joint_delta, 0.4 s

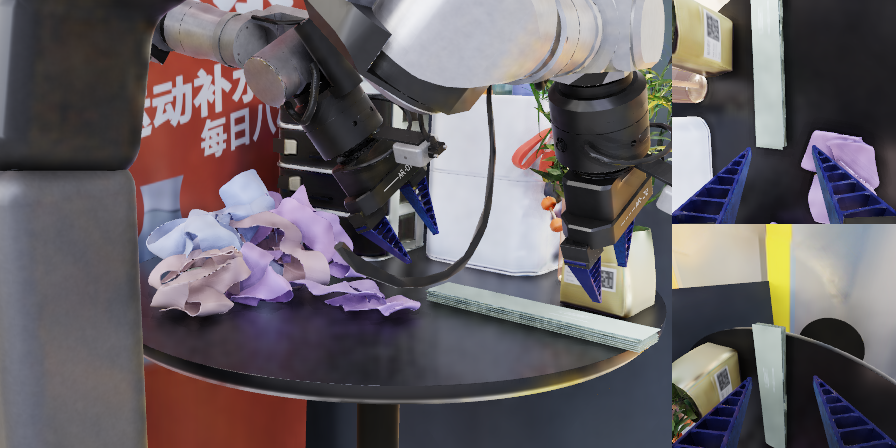R joints -8 -52 4 -101 -49 64 12, 408 -375 92, 45 1 -89, -89 -1 -45, 61. L joints -68 21 -78 -88 31 57 88, 407 -116 90, 42 -39 -82, -89 -2 -45, 62. Camera -421 -762 329, 71 68 -20, 69 -72 0

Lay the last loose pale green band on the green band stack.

R516497493477499502509501 L502502500480497512492501
